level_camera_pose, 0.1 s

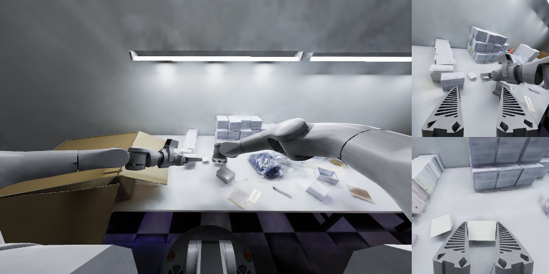R 110 632 709, 10 77 63, 99 0 -16, 84. L -82 483 561, 53 56 63, 84 -29 -46, 119. Base. Camera 654, 0 50 86, 100 0 0
R528658427510577563599500484084 L480621390553556563584471454119 B500500500

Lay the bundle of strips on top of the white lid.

R528653427511577563599499484078 L480621390553556563584471454120
